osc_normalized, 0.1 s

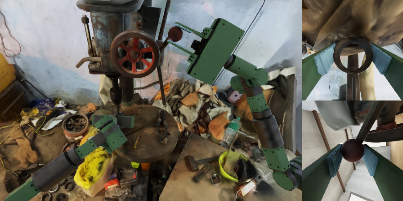R 527 123 788, 13 92 38, -21 40 -89, 37. L 654 305 353, 70 -8 -71, 12 99 0, 60. Camera 110 236 918, 77 -11 -63, -10 -99 4

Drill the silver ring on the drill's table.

[0.022, -0.002, 0.010, -0.001, 0.048, 0.002, -0.51, 0.000, 0.000, 0.000, 0.000, 0.000, 0.000, 0.55]
